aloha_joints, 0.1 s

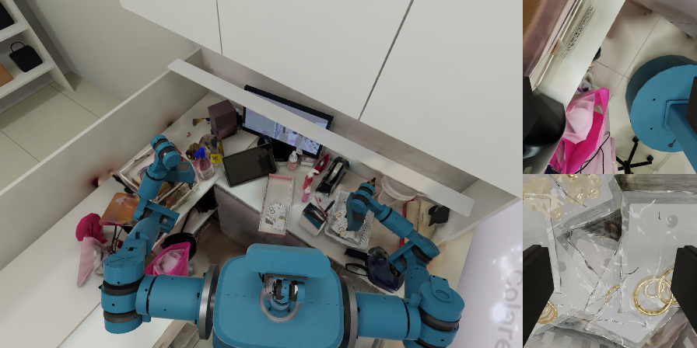R joints 145 -69 29 94 57 -108 -29, 438 -337 64, -3 -5 -100, -100 1 2, 57. L joints -132 -79 114 -114 -42 141 -46, 470 405 230, 4 -3 -100, -2 -100 3, 72. Camera -110 48 1288, 53 2 -85, 8 -100 2
[-2.300, -1.377, 1.982, -1.994, -0.731, 2.463, -0.802, 1.00, 2.529, -1.213, 0.504, 1.648, 1.001, -1.887, -0.502, 0.79]

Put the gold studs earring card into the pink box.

[-2.300, -1.377, 1.982, -1.994, -0.731, 2.463, -0.802, 1.00, 2.582, -1.304, 0.535, 1.445, 0.957, -1.905, -0.627, 0.77]
